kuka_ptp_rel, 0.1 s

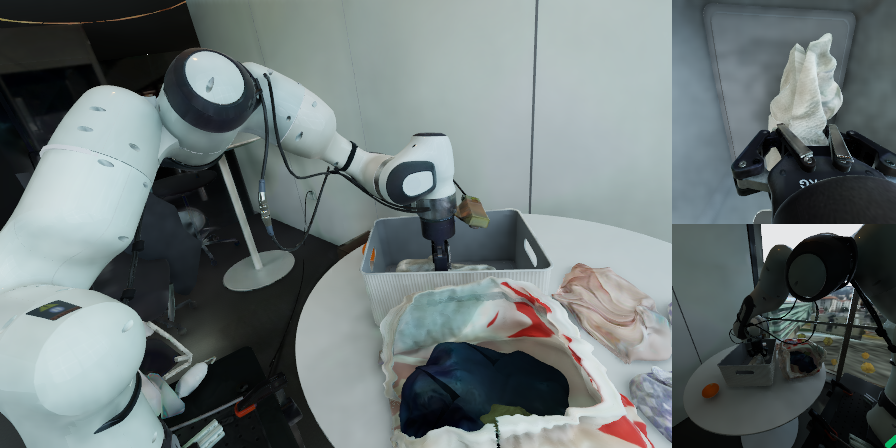R joints 41 47 -34 -95 30 130 -143, 658 135 71, -2 -3 -100, -67 -74 4, 59. Camera 188 -392 556, 36 85 -40, 87 -46 -20

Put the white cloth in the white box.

PTP_REL {A1 -0.17, A2 0.21, A3 0.24, A4 -0.01, A5 0.11, A6 0.38, A7 -0.10}
GRIP(20.2)
